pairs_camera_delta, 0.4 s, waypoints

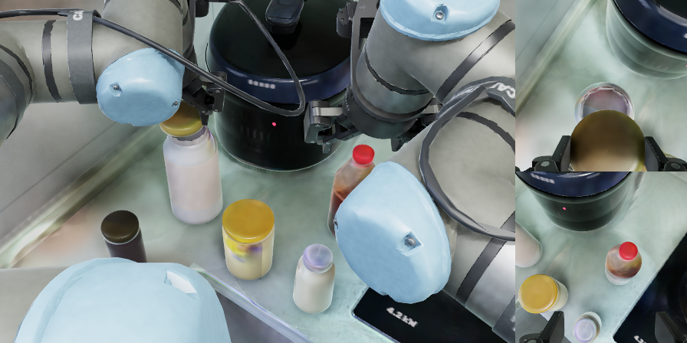R 123 -33 701, -1 29 96, 100 -3 2, 78. L -108 -79 828, 3 42 91, 99 7 -7, 64. Camera 799, 0 -67 -74

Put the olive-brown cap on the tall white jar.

R: rotation rx=+0.1 ry=+0.0 rz=+0.0 | L: position x=+2 y=+0 z=+43 grip=-40
